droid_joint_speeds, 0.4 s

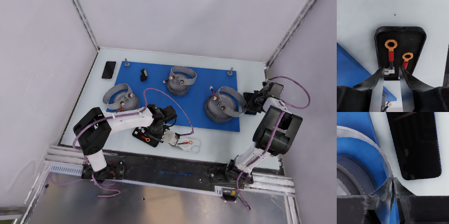R joints -28 99 57 -17 -18 5, 362 -428 56, 58 4 -81, -35 -89 -30, 5. L joints -56 104 67 -54 0 59, 193 80 48, 0 -1 -100, -91 41 -1, 24. Camera -149 -25 937, 47 3 -88, 3 -100 -1

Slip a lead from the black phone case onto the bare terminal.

[0.00, 0.00, 0.00, 0.00, 0.00, 0.00, 1.00, 0.01, 0.05, -0.08, 0.14, 0.00, 0.01, 0.74]
